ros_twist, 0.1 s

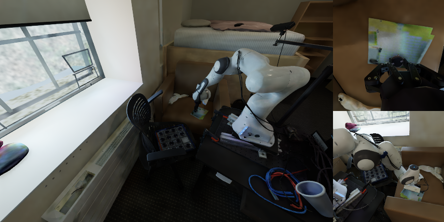R 449 -399 -280, -1 0 -100, -13 99 0, 45. Camera 117 684 618, 44 -63 -65, -82 -57 0

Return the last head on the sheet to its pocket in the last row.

twist: {linear: {x: -0.012, y: 0.045, z: 0.147}, angular: {x: 0.00, y: 0.00, z: 0.00}}
gripper: {position: 0.026}
